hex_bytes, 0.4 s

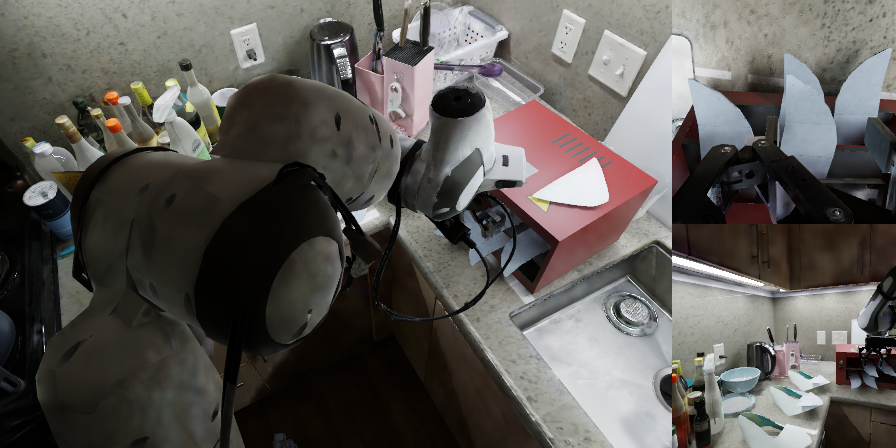R 200 706 535, 22 97 13, -54 1 84, 66. Camera 862, -8 79 61, 99 10 0

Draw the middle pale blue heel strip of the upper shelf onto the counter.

8157FC9FB80080080040B
